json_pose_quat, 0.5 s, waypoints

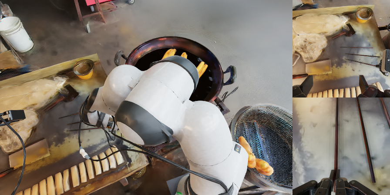R 443 42 31, 7 31 -95, 97 -24 0, 7. L 355 309 458, 48 1 -88, 0 -100 0, 89. Camera -7 -26 965, 51 -17 -84, -32 -95 0
{"right": {"position": [0.443, 0.042, 0.031], "rotation": [0.100, -0.778, -0.608, -0.124], "gripper": 0.007}, "left": {"position": [0.355, 0.309, 0.458], "rotation": [0.003, -0.968, 0.000, -0.250], "gripper": 0.089}}

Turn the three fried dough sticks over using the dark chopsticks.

{"right": {"position": [0.424, -0.033, 0.208], "rotation": [0.093, -0.829, -0.541, -0.105], "gripper": 0.000}, "left": {"position": [0.397, 0.273, 0.436], "rotation": [0.004, -0.969, -0.013, -0.248], "gripper": 0.050}}
